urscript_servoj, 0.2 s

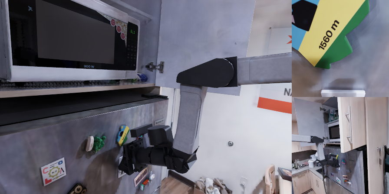R joints 3 189 100 70 0 2, 567 34 -289, 95 5 -31, 5 -100 -3, 49. Camera 179 420 69, 62 -77 -17, -77 -63 6
servoj([0.0567, 3.2913, 1.7520, 1.2288, 0.0017, 0.0299])
rq_move(85)

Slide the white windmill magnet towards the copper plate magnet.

servoj([0.0148, 3.2875, 1.7271, 1.2861, 0.0112, 0.0010])
rq_move(120)
